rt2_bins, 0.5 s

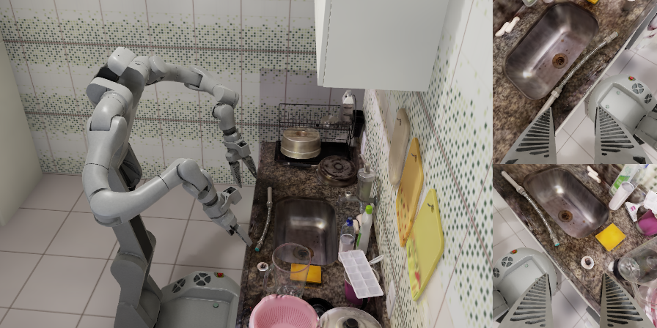R 444 -228 188, 38 22 -90, 74 -65 16, 92. L 427 171 162, 32 -11 -94, -74 -65 -17, 76. Camera 614 -1548 1431, -9 82 -56, 99 11 0

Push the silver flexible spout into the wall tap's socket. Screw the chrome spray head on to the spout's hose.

0 150 131 98 104 164 165 77 153 108 96 166 167 80 120
